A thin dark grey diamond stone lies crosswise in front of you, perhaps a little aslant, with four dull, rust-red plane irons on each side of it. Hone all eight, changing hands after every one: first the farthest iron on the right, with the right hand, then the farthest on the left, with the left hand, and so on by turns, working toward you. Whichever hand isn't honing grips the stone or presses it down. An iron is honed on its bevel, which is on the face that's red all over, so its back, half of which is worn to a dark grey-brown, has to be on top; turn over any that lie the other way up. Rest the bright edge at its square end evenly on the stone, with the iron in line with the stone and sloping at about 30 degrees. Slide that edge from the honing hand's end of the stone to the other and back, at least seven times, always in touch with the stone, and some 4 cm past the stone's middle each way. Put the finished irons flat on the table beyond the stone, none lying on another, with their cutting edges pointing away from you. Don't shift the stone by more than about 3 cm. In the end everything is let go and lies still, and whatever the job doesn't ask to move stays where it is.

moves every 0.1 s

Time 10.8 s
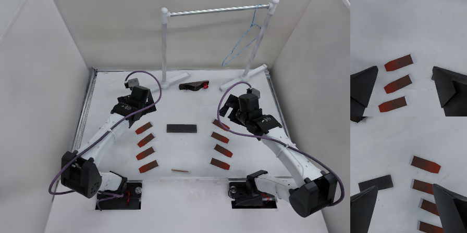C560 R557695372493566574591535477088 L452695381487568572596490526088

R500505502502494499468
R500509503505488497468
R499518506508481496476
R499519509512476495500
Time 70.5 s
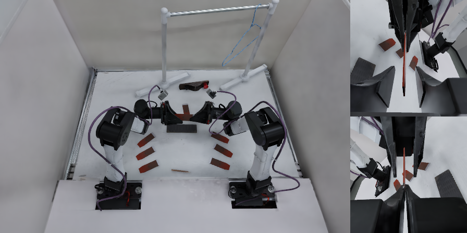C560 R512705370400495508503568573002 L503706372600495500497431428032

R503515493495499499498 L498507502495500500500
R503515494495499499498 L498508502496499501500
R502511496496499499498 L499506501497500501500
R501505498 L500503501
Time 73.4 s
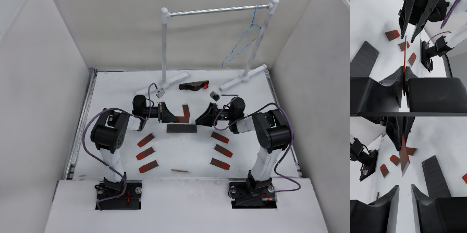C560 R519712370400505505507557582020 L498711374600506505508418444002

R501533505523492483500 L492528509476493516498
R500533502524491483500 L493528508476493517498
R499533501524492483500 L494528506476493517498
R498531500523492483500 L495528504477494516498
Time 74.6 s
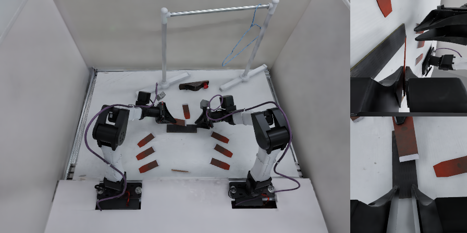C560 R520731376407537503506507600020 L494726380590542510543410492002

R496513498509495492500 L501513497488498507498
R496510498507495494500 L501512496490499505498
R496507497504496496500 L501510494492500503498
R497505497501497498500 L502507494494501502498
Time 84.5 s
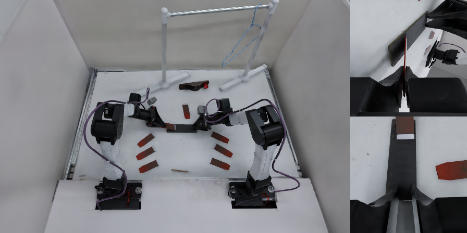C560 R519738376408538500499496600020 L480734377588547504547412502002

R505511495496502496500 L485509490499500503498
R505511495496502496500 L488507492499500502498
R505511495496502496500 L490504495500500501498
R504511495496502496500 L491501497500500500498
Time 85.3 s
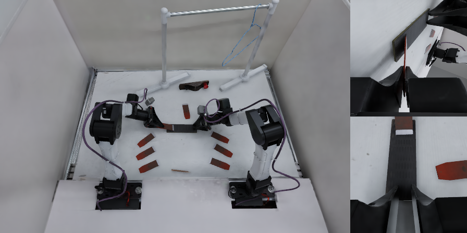C560 R519738376408538500499496600020 L478734377589546504546411502002

R505511495496502496500 L495501498
R505511495496502496500 L495501498
R505511495496502496500 L496501498
R505511495496502496500 L497501498
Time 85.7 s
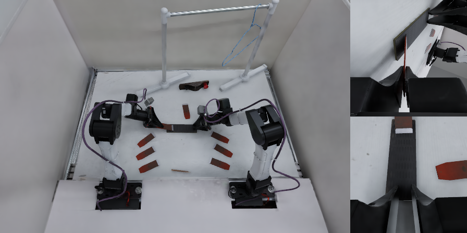C560 R519738376408538500499496600020 L477734377589546504546411502002

R505511495496502496500 L499501499
R505511495496502496500
R505511495496502496500
R505511495496502496500
R505511495496502496500
R505511495496502496500
R505511495496502496500
R505511495496502496500 L498501500
R505511495496502496500 L497502501501499501498
R505511495496502496500 L504503503502499502498
R505511495496502496500 L510504505502499504498
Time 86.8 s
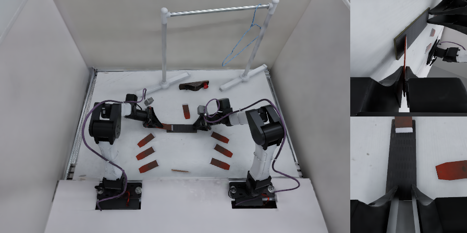C560 R519738376408538500499496600020 L477734377589546504546411501002

R505511495496502496500 L517504505502499504498
R505511495496502496500 L522504506502499504498
R505511495496502496500 L526503505502500504498
R505511495496502496500 L527503504502499504498
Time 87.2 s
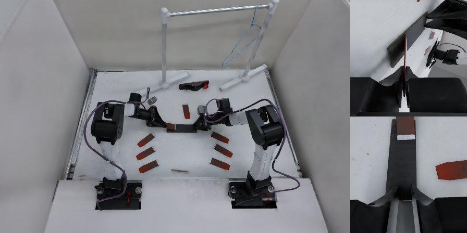C560 R519738376408538500499496600020 L481734378588547504547412501002

R504511495496502496500 L526503504501499504498
R504511495496502496500 L526503504501498504498
R505511495496502496500 L525503504501498504498
R505511495496502496500 L526503504501497504498
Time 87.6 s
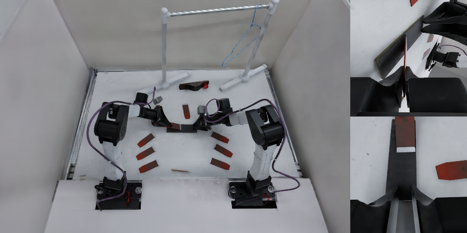C560 R519738376408538500499496600020 L489734378588548503548412500002

R505511495496502496500 L526503504501497504498
R505511495496502496500 L526502504501496504498
R505511495496502496500 L527502503501496504498
R505511495496502496500 L527502504502496504498
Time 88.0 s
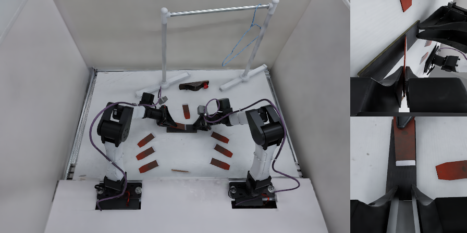C560 R519738376408538500499496600020 L496734378587549503549413501002

R505511495496502496500 L526502504502495504498
R505511495496502496500 L525502504502495503498
R505511495496502496500 L503503502501497503498
R505511495496502496500 L482505499500500502498
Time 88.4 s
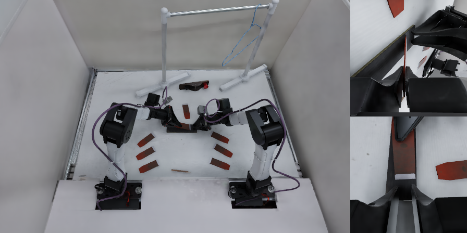C560 R519738376408538500499496600020 L501734377586550504550414501002

R505511495496502496500 L471506497499502501498
R505511495496502496500 L460506496499502500498
R505511495496502496500 L455506496
R505511495496502496500 L455506495501501500498
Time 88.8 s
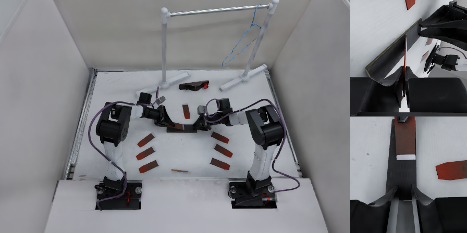C560 R519738376408538500499496600020 L492734378587549503549413501002

R505511495496502496500 L453505493501501499498
R505511495496502496500 L453505492502500500498
R505511495496502496500 L462504491
R505511495496502496500 L484504495
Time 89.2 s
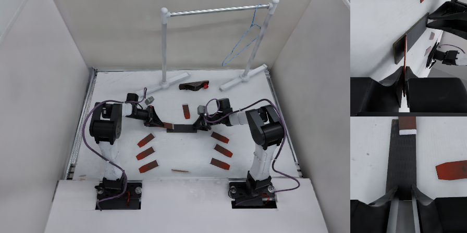C560 R519738376408538500499496600020 L478734378588547506546411502002

R505511495496502496500 L505505498501501503498
R505511495496502496500 L518504500501501504498
R504511495496502496500 L525504501501501504498
R504511495496502496500 L528504502502501504498
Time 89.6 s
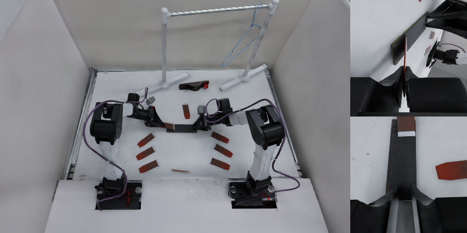C560 R519738376408538500499496600020 L480734378588547504547412501002

R505511495496502496500 L527503503502500504498
R505511495496502496500 L525503504501499504498
R505511495496502496500 L525503504501498504498
R505511495496502496500 L526503504501498504498
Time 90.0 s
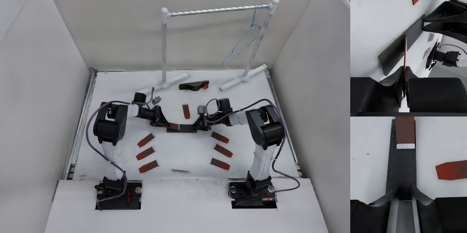C560 R519738376408538500499496600020 L487734378588548503548412500002

R505511495496502496500 L526502504501497504498
R505511495496502496500 L527502504501497504498
R505511495496502496500 L526502504501496504498
R505511495496502496500 L526502504501496504498
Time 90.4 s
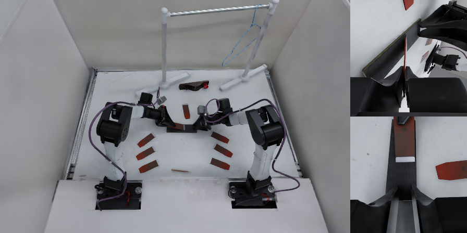C560 R519738376408538500499496600020 L494734378587549503549413501002

R505511495496502496500 L527502504502496504498
R505511495496502496500 L526502504502495504498
R505511495496502496500 L526502504502495503498
R505511495496502496500 L504503502501497502498
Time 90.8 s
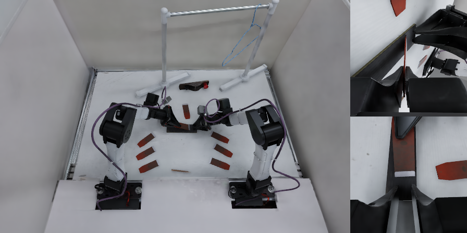C560 R519738376408538500499496600020 L501734377586550504550414501002

R505511495496502496500 L482505499500500501498
R505511495496502496500 L471506497499501501498
R505511495496502496500 L460506496499502500498
R505511495496502496500 L455506495
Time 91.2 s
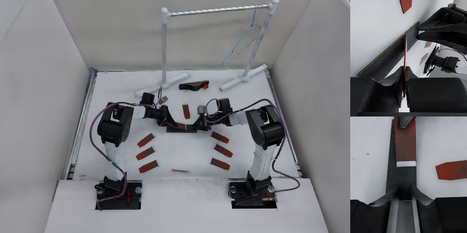C560 R519738376408538500499496600020 L494734378587549504549413501002

R505511495496502496500 L455506494501502499498
R505511495496502496500 L453505493
R505511495496502496500 L453505492501500499498
R505511495496502496500 L463504491
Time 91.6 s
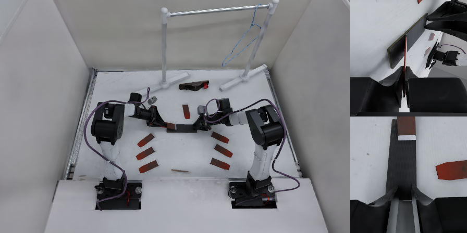C560 R519738376408538500499496600020 L480734378588547505547412502002

R505511495496502496500 L484504495501500502498
R505511495496502496500 L506504499502501503498
R505511495496502496500 L519504500502501504498
R504511495496502496500 L526504501502502504498
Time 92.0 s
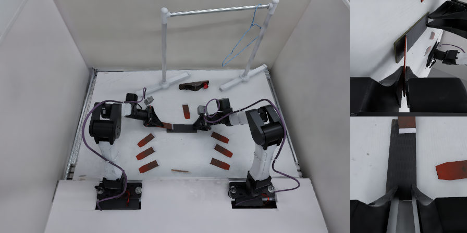C560 R519738376408538500499496600020 L478734378588546505546411501002

R505511495496502496500 L527504501501501504498
R505511495496502496500 L526503502501500504498
R505511495496502496500 L525503503501499504498
R505511495496502496500 L526503504501498504498
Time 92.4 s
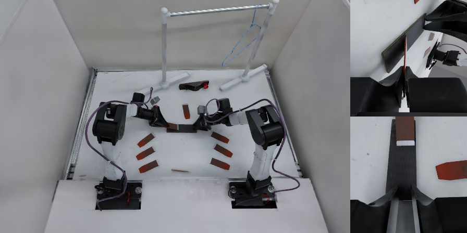C560 R519738376408538500499496600020 L485734378588547503547412500002

R505511495496502496500 L526503504501498504498
R505511495496502496500 L526502504501497504498
R504511495496502496500 L526502504501497504498
R505511495496502496500 L526502504501496504498
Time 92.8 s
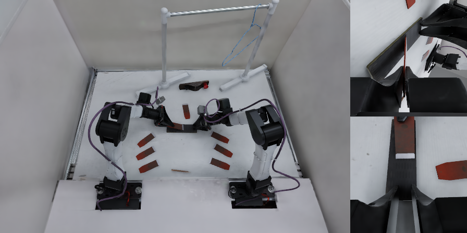C560 R519738376408538500499496600020 L492734378587549503549413500002

R505511495496502496500 L527502504502496504498
R505511495496502496500 L527502504502496504498
R505511495496502496500 L526502504502495504498
R505511495496502496500 L525502504502495503498
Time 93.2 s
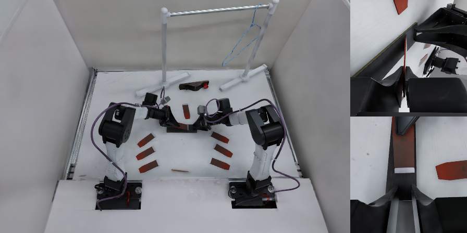C560 R519738376408538500499496600020 L499734377586550504550414501002

R505511495496502496500 L503503502501497502498
R505511495496502496500 L482505499500500501498
R505511495496502496500 L471506497499501501498
R505511495496502496500 L460506496499502500498
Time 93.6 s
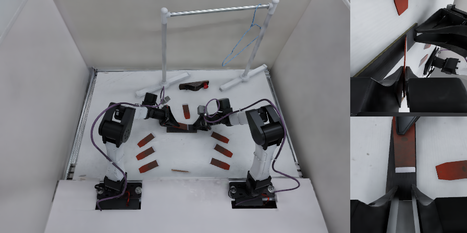C560 R519738376408538500499496600020 L497734378587550504550413501002

R505511495496502496500 L458506495
R504511495496502496500 L461505494500502500498
R505511495496502496500 L468505493
R505511495496502496500 L474504493501502500498
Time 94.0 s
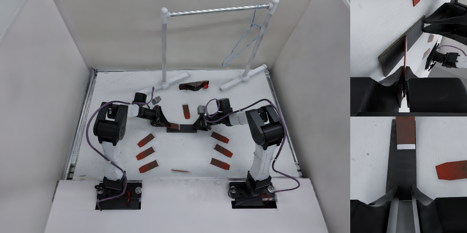C560 R519738376408538500499496600020 L486734378588548503548412501002

R505511495496502496500 L478504493
R505511495496502496500 L481504494501501501498
R505511495496502496500 L484504495
R505511495496502496500 L487504496
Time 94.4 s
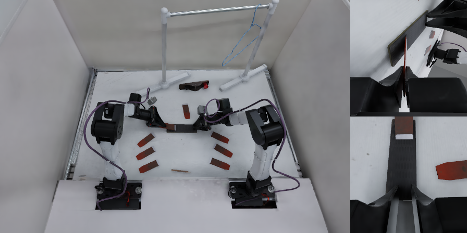C560 R519738376408538500499496600020 L480734377588547503547412500002

R505511495496502496500 L488503496500500501498
R505511495496502496500 L488503497
R505511495496502496500 L490503498
R505511495496502496500 L492502498500499501498
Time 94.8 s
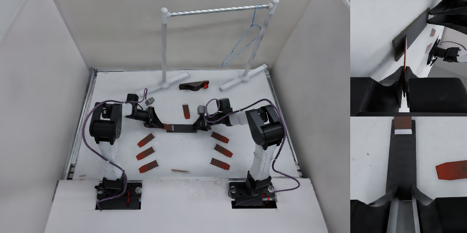C560 R519738376408538500499496600020 L478734377589546503546411500002

R504511495496502496500 L494500498500499500498
R505511495496502496500 L496500498
R505511495496502496500 L497500498
R505511495496502496500 L498500497
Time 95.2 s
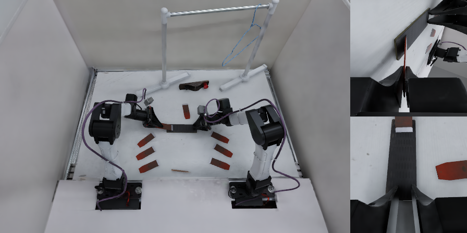C560 R519738376408538500499496600020 L476734377589546504546411500002

R505511495496502496500 L499500497
R505511495496502496500 L499500497
R505511495496502496500 L499500497
R505511495496502496500 L499500497
R505511495496502496500 L499500497
R505511495496502496500 L500500498
R505511495496502496500
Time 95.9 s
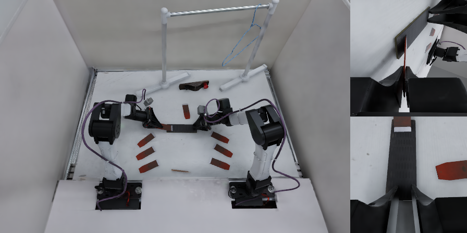C560 R519738376408538500499496600020 L476734376589545504545411501002

R505511495496502496500
R505511495496502496500
R505511495496502496500
R505511495496502496500
R505511495496502496500 L500500503
R505511495496502496500 L499501504501499501498
R504511495496502496500 L505502507502499503498
R505511495496502496500 L511504509502499504498
R505511495496502496500 L518503510502499504498
